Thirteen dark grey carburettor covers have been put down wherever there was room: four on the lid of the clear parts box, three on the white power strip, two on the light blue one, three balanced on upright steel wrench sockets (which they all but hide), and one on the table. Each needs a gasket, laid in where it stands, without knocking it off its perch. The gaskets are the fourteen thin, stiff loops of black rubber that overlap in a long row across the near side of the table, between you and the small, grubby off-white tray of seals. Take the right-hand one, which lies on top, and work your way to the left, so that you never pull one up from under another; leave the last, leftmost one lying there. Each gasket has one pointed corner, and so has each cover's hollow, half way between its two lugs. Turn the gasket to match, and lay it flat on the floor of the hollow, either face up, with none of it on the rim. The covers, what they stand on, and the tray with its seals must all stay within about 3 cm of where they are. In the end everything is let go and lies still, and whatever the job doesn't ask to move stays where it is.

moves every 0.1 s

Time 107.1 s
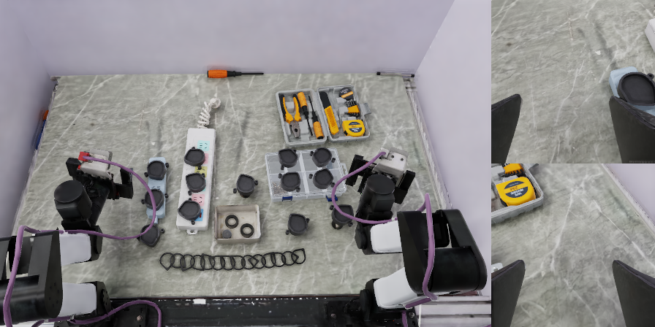C559 R588727381540523589591495460089 L421722381512516598598511486088

R497487497495498500460
R493474494490495500460
R483466487487493501460
R475467482485491501465
R470490472478491500470
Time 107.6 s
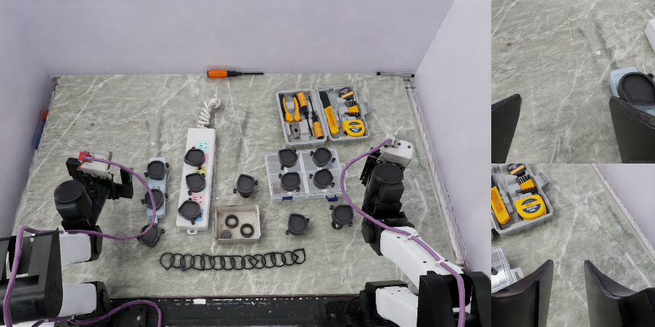C559 R586713380537524590593495463032 L421722381512516598598511486088

R465513463472490500485
R465517459472492500500
R468512459476494500500
R471506460479496499500
R473502461481497499500
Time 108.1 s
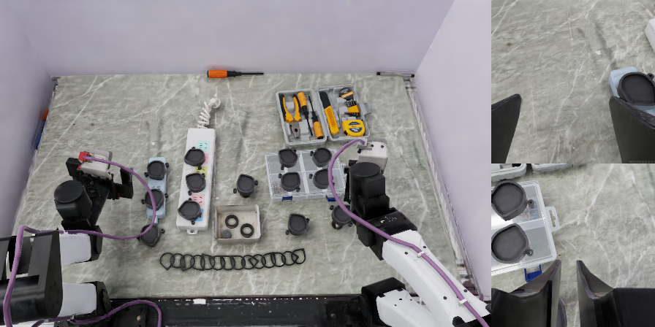C559 R568716367520551583598487484016 L421722381512516598598511486088

R475500462482498499500
R475499462483498499500
R476498462483498499500
R476499463484498498500
R476500463483498498500
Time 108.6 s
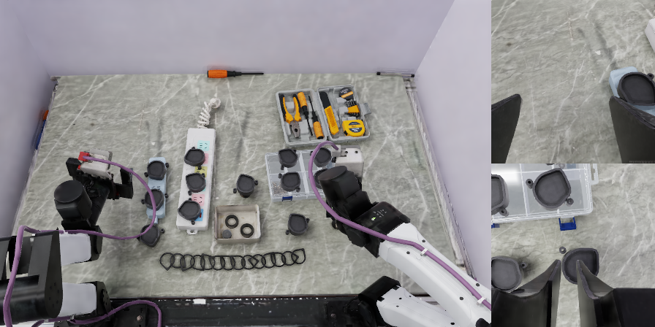C559 R556716355512567574599486497016 L421722381512516598598511486088

R476500463483498497500
R478499464484499498500
R476499464484498498500
R475500464483497499500
R479501469484497499500
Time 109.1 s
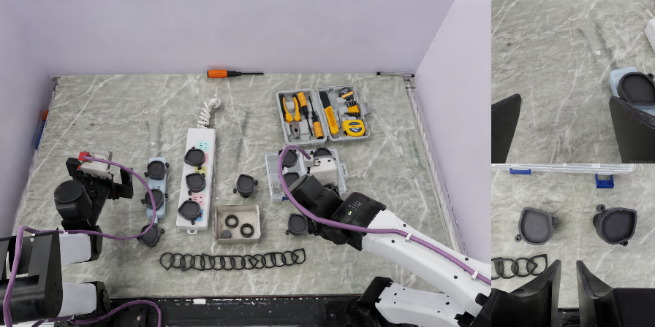C559 R543717343507580559598485508016 L421722381512516598598511486088

R478506469482495500500
R477510469480494500500
R476516470477491501500
R476520473476489501500
R482523478475489502500
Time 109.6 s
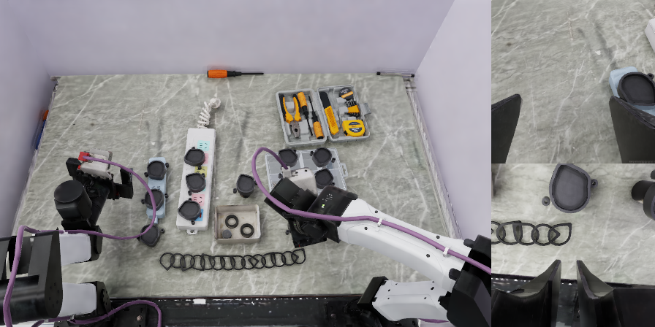C559 R534724333503593535597488521016 L421722381512516598598511486088

R486523483475487502500
R489521490478488503500
R490519496482489504500
R490511498489491504500
R492510499494493504500
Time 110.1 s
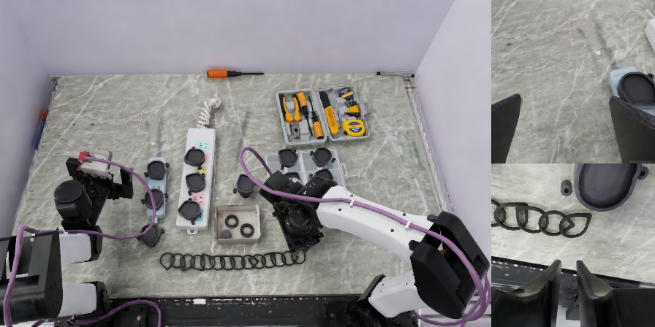C559 R532733329500599512595496532016 L421722381512516598598511486088

R494509499498495503500
R497511500499497502500
R501510498
R502511497
R502510498
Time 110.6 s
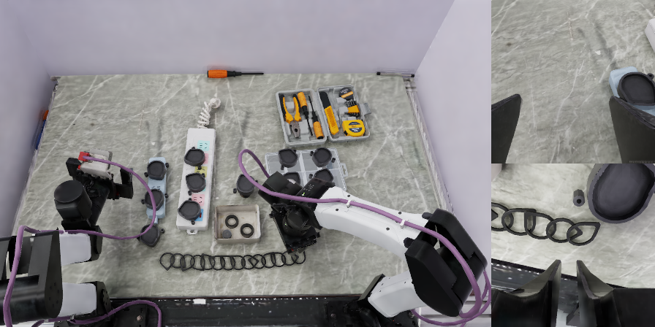C559 R530735330496599512594499535016 L421722381512516598598511486088

R503512498
R503513497
R503512497
R503508498
R503505498
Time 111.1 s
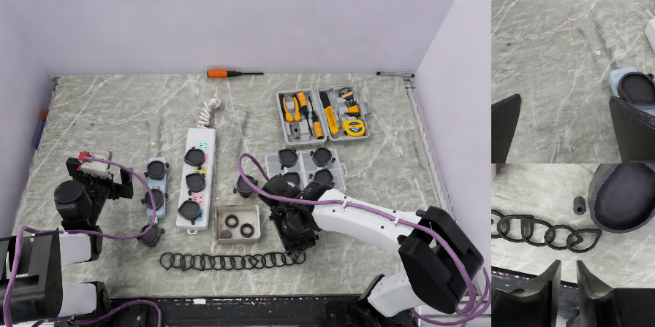C559 R530738330496599511594499535016 L421722381512516598598511486088

R503503498
R503503497
R504503497
R504503497
R503502498
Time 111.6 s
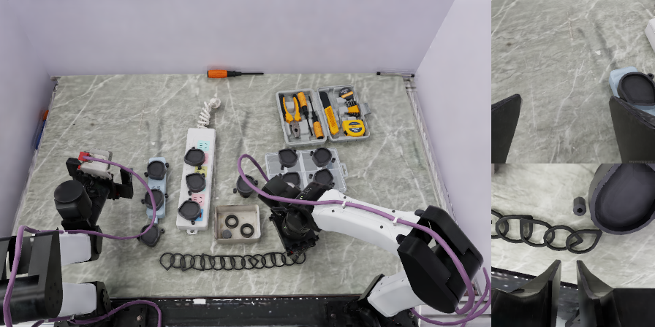C559 R530739329497599511594499535016 L421722381512516598598511486088

R502501498
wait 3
R499506499
R498510499
R497513499
R496510501
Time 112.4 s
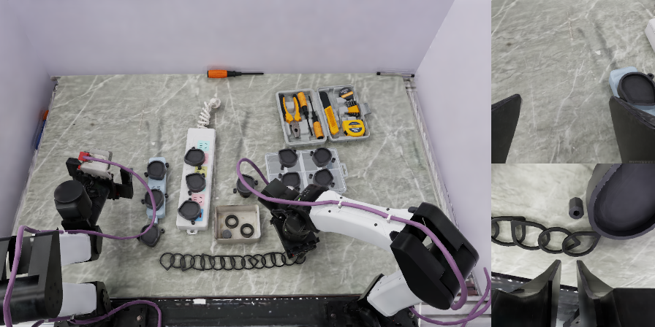C559 R531742328499600509593498536016 L421722381512516598598511486088

R494507503
R494507504
R494508503
R496510502
R496509502
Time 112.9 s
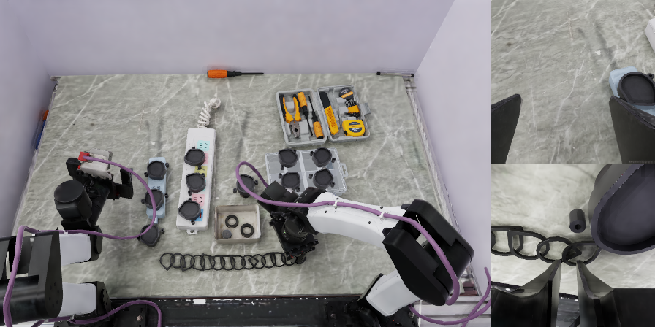C559 R531745329499600509593498536016 L421722381512516598598511486088

R495506502
R494502503
R494500503
R495500502
R496500502
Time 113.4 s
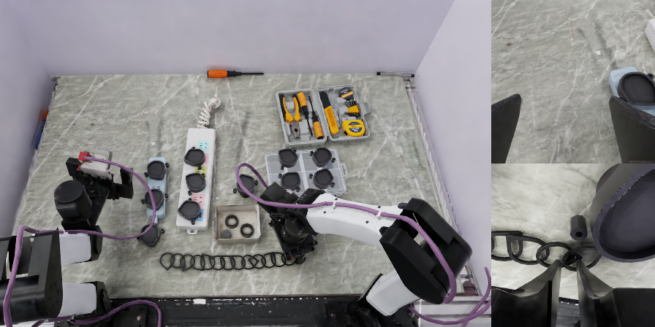C559 R531747329498600509593498536016 L421722381512516598598511486088

R496500502
R496500501
R497500501
R498500500
hold
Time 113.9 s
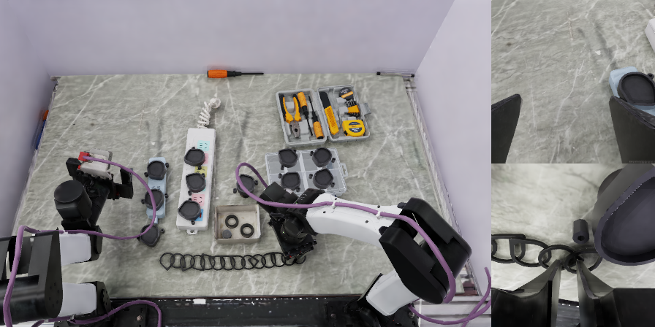C559 R530747329498599510594499535016 L421722381512516598598511486088

hold
hold
hold
hold
hold
R500499500500500500484
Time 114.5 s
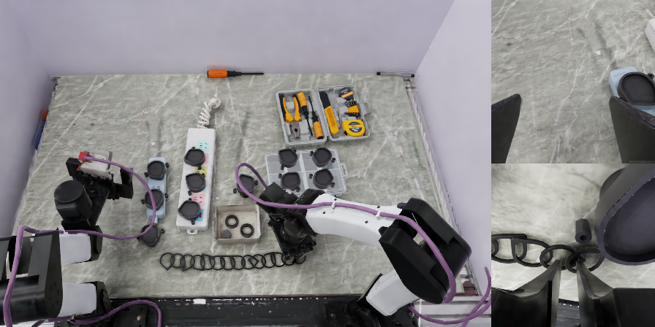C559 R530747329497599510594499535013 L421722381512516598598511486088

R500499500500500500484
R500499500500500500491
hold
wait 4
R499488502501500501497
R497477503502500502497
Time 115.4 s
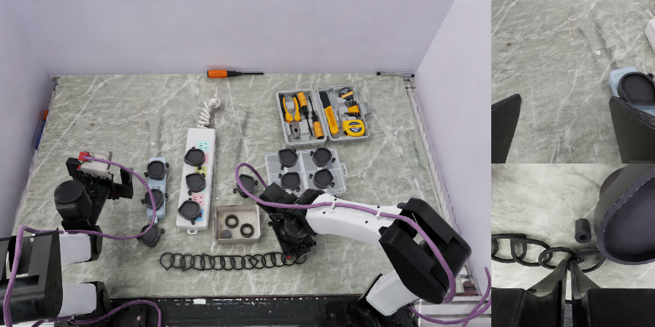C559 R530746329498600510594499535004 L421722381512516598598511486088

R499462504502502502497
R498450506503503503497
R508440510502505502497
R519437513500507501497
R532448517498507499497
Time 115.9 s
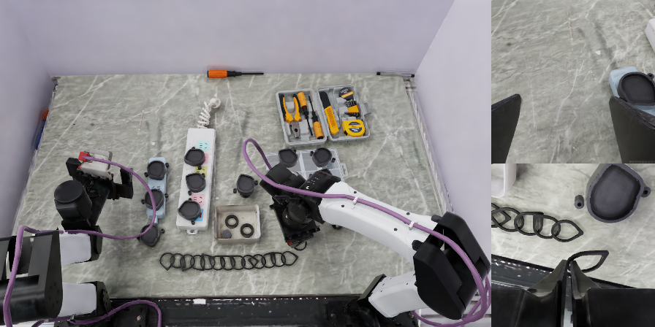C559 R529728334493599515595502530004 L421722381512516598598511486088

R539461520497507498497
R537476514496503498497
R536485515496501498497
R535489520497501500497
R534492524498502501497
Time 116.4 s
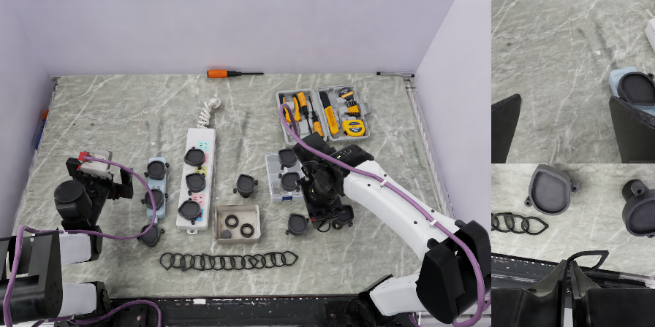C559 R543720342496599512598501519004 L421722381512516598598511486088

R533494527499503502497
R528497523499502501497
R523498520499501502497
R515497515
R513497514500499502497
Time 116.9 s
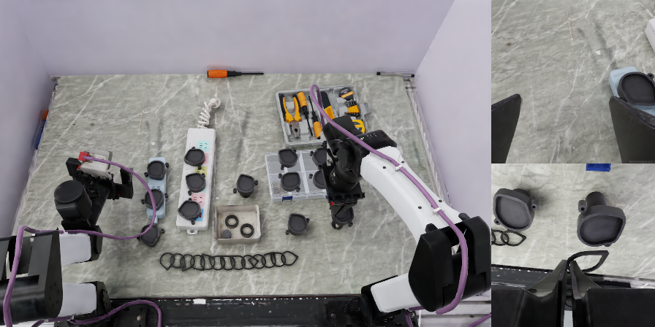C559 R553720349497599511599502512004 L421722381512516598598511486088

R511497513500499502497
R511497513500500501497
R509497511
R506500508
R504503505
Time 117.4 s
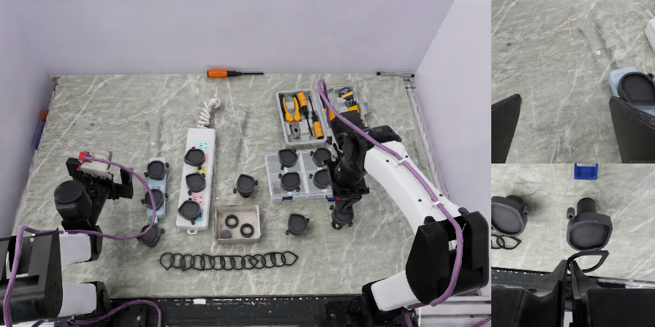C559 R556720352496599511599502512004 L421722381512516598598511486088

R503506505
R503508505
R503510504
R503510503
R503508502
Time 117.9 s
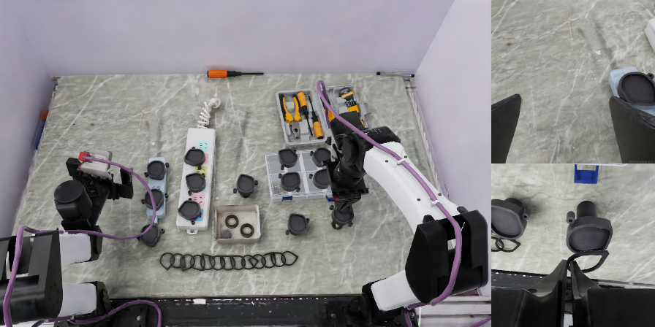C559 R556721352496599511599502512004 L421722381512516598598511486088

R503506503
R503505502
R503505502
R504505501
R503505501
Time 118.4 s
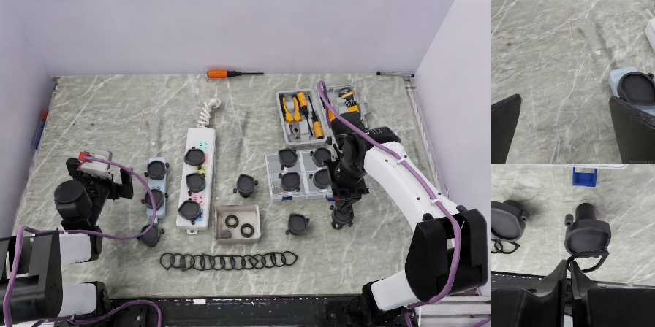C559 R556722353496599512599503512004 L421722381512516598598511486088

R502503501
hold
hold
hold
hold
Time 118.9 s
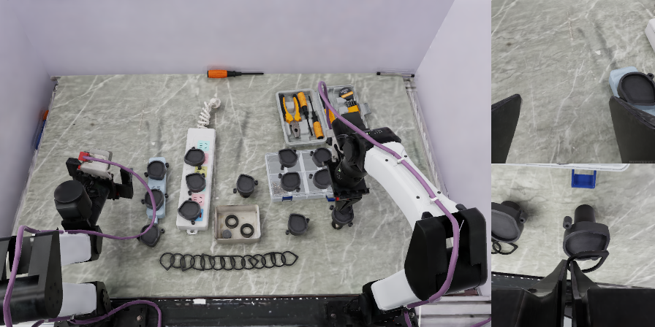C559 R556723353495599511599503513004 L421722381512516598598511486088

hold
R500504499499501500497
R500507499497501500497
R500510498497501500497
R500511498496500499497
R499510498497500499497
R499509499497500499497
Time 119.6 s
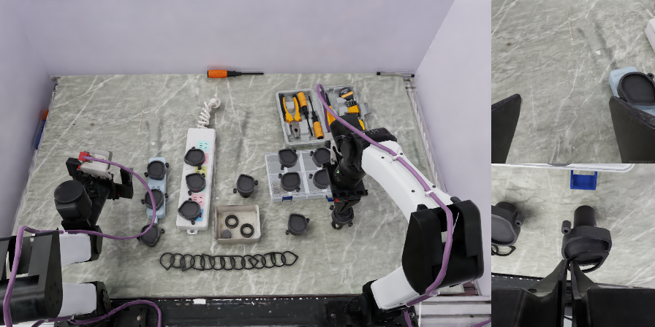C559 R557726353496600507599503513004 L421722381512516598598511486088

R499508499
R500506499
R500503499
hold
hold
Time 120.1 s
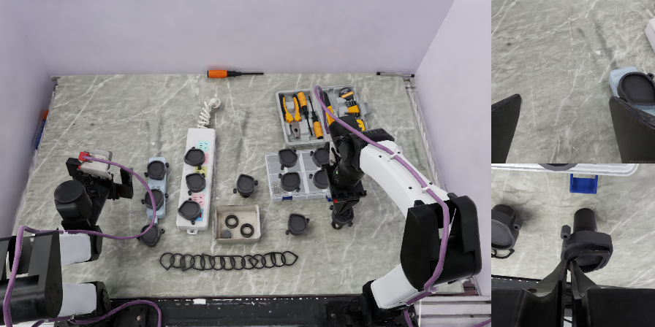C559 R557728353496600506599503512004 L421722381512516598598511486088

hold
hold
hold
R499500498
R498500498
R498500499
R498500499
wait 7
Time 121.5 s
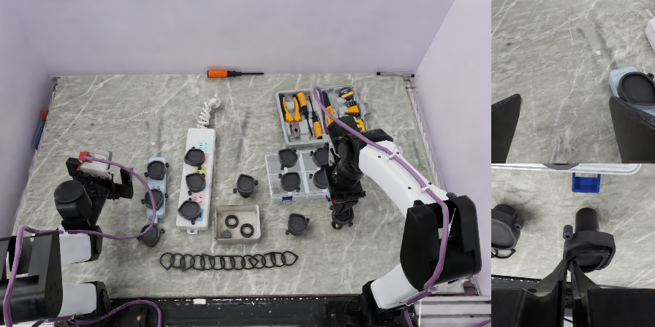C559 R556728352496600506599503512004 L421722381512516598598511486088

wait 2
R501502499498500500497
R502505498497500500497
R503506498496500499497
R503504499
R503502499
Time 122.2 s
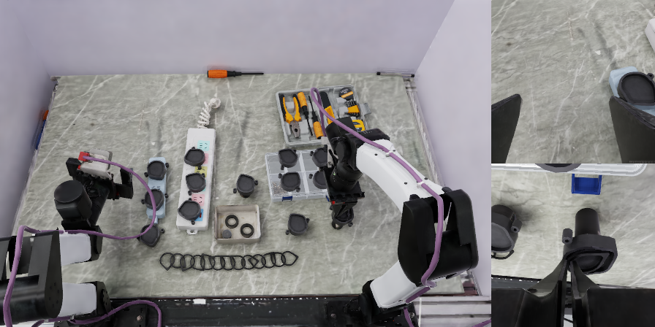C559 R556730352497600502599503512004 L421722381512516598598511486088

R502499500
R502499500
R502499500
R502499500
R502499500
R502499500
R502499500
R502499500
hold
R502498500
R502498500
R502498500
R502498501
R501498501
R501498501
R501498501
R501498501
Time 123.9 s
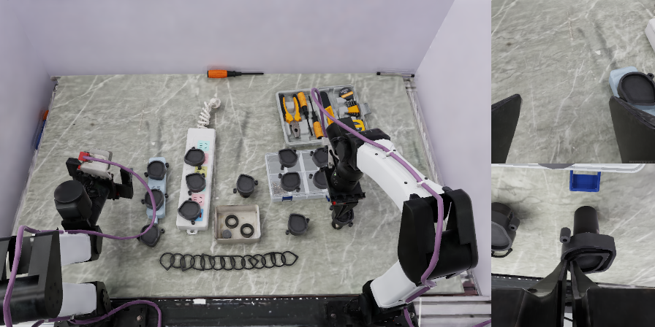C559 R557730351497600501599503512004 L421722381512516598598511486088

R501498501
R500498501
R500498502
R500498502
R499498502
R499498502
R499498501
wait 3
R500499501501500501514
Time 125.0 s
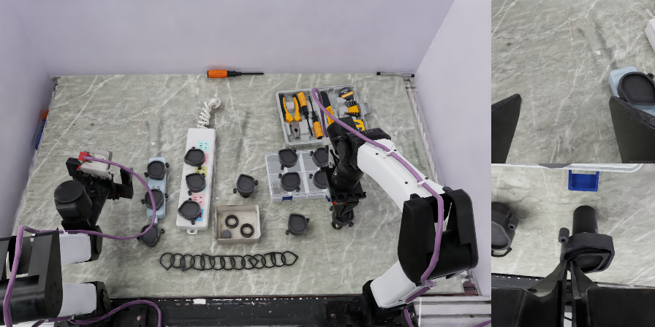C559 R557730352497600501599503512004 L421722381512516598598511486088

R500499501501500501506
R500499501501500500505
hold
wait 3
R499489501502500501500
R499478502503500501500
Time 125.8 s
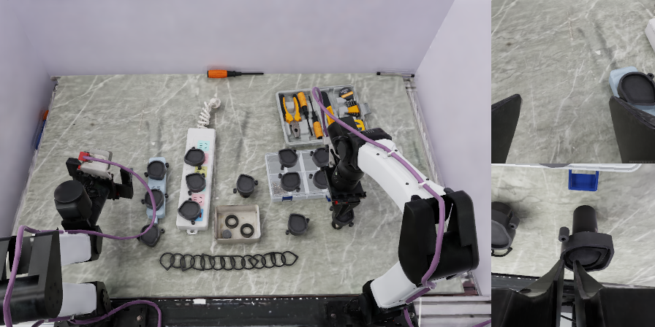C559 R557728352497600503599503512010 L421722381512516598598511486088

R490475495502499501500
R482479487501498500500
R473490475497497499500
R465497467495496498500
R466500468495498497500
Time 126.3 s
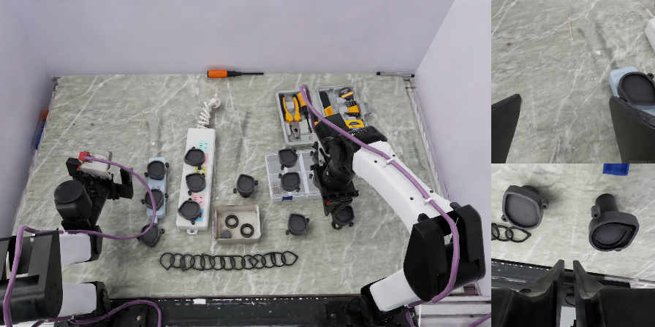C559 R550721349495600507598504518010 L421722381512516598598511486088

R467502468496499497500
R468504468496501496500
R473505471496501496500
R473510471496501495500
R473514472497501495500
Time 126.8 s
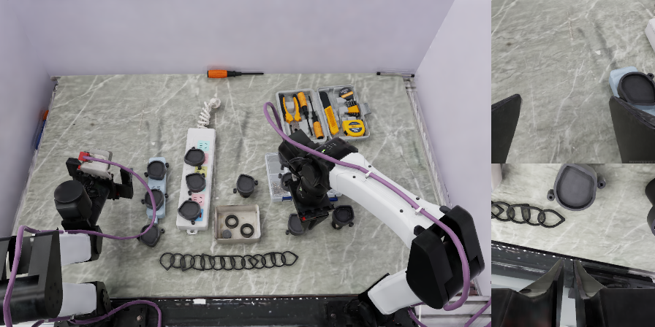C559 R534720338495600504597504525010 L421722381512516598598511486088

R481514478497501495500
R482521480497501494500
R484529483497501494500
R484537484497499493500
R486542485497497493500
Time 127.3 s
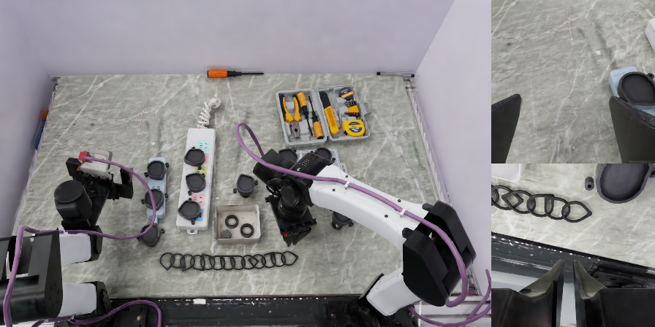C559 R525725331497600501595503530010 L421722381512516598598511486088

R491541492498497494500
R494538495498497495500
R497530497499498496500
R499528498499498496500
R501526497499498496500
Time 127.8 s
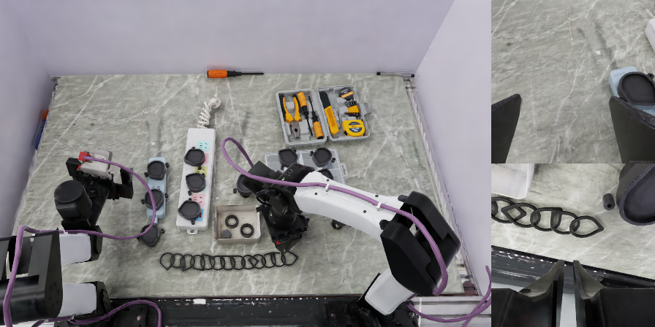C559 R522733330498600500595502532010 L421722381512516598598511486088

R503527496499497495500
R504526494499498495500
R504524494499498495500
R504524495499498496500
R505524496499498495500
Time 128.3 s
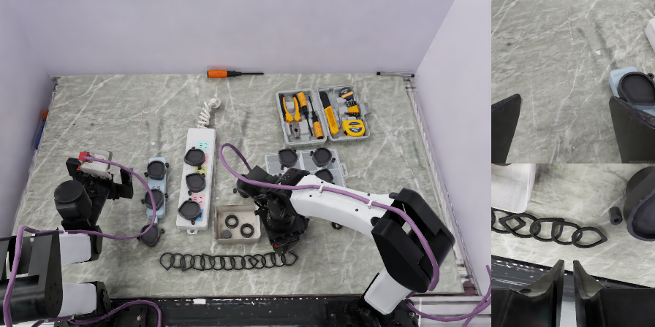C559 R522737330498600500594502533010 L421722381512516598598511486088

R506523495499499495500
R506520495499499495500
R506517495499499495500
R506515495499499495500
R507514495499498495500
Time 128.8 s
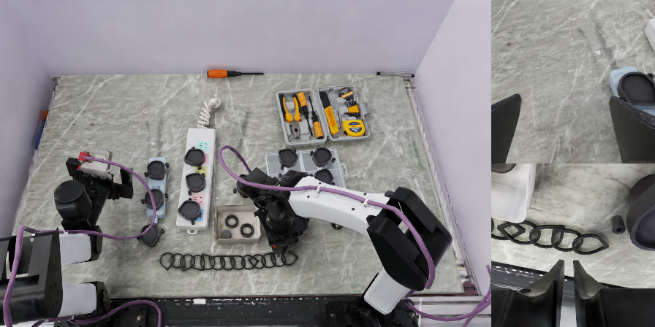C559 R521739330497600500594502533010 L421722381512516598598511486088

R507514494498499495500
R508514494498499495500
R507512494498499495500
R505507497500499497500
R501502500
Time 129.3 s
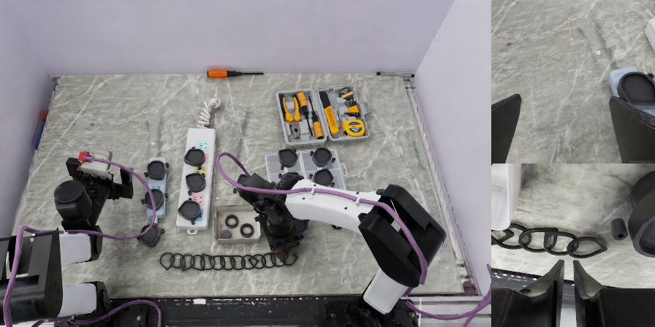C559 R523743328502600498594499534010 L421722381512516598598511486088

hold
hold
hold
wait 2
R500503499500500500506
R500506499500500500506
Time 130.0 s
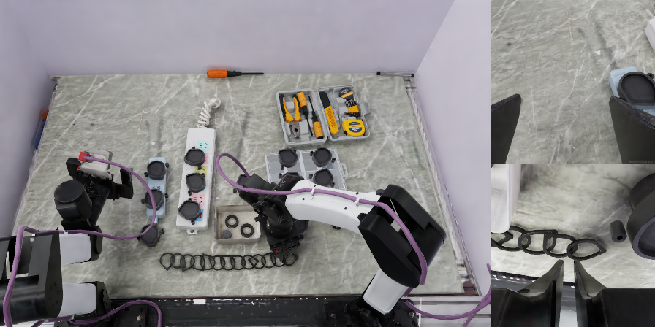C559 R523743329502600499594498534011 L421722381512516598598511486088

R500508499500500500505
R499510499
R498511500
R498511499
R499509500
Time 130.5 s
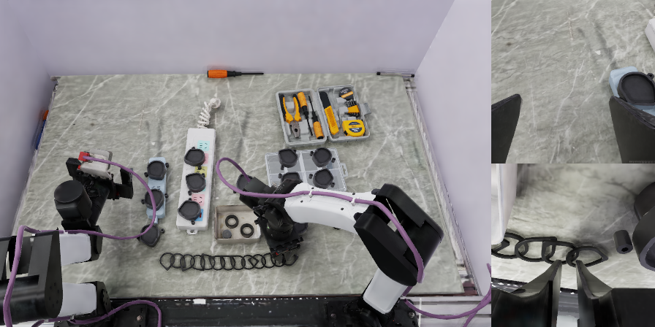C559 R523746328502600499594498535015 L421722381512516598598511486088

R499505500
R499503501
R499503500
R500503500
R500502500
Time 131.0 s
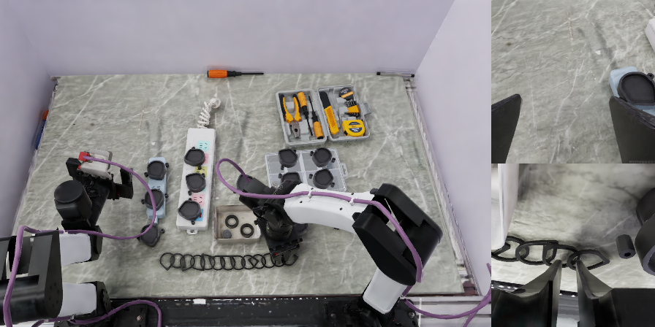C559 R523747328502600500594499535015 L421722381512516598598511486088

R500502499
hold
hold
hold
hold
R500500500500500500484
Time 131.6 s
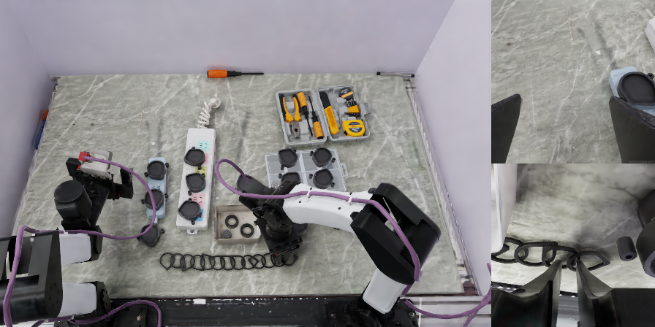C559 R523747328502600499594498535012 L421722381512516598598511486088

R500500500499500500484
R500500500499500500491
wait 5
R499489501501500501497
R498478502501500502497
R497464504501497502497
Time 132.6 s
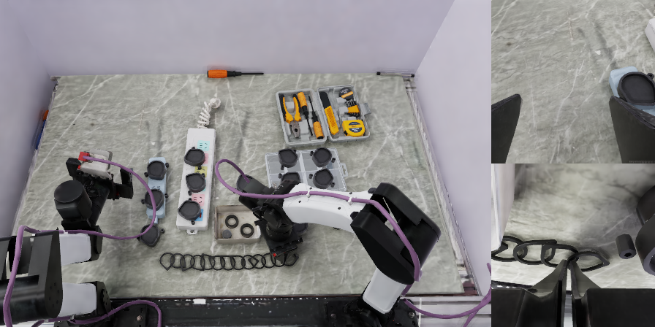C559 R524746328503600498594498535004 L421722381512516598598511486088

R496453507502493503497
R497443520502488504497
R502439529501485503497
R507450537499484502497
R511465539498484500497
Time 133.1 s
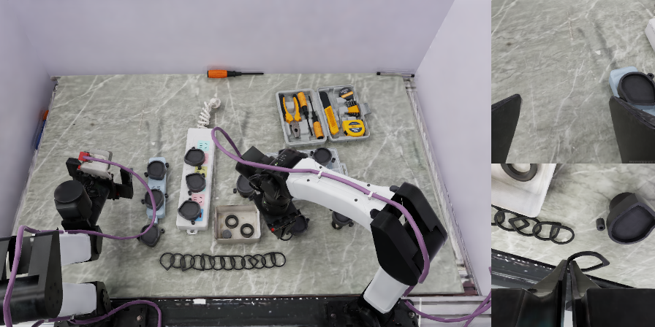C559 R520728339498600503589500545004 L421722381512516598598511486088

R514482532496484498497
R513492531495482497497
R510492535496482499497
R506491530498484501497
R505492531498484502497
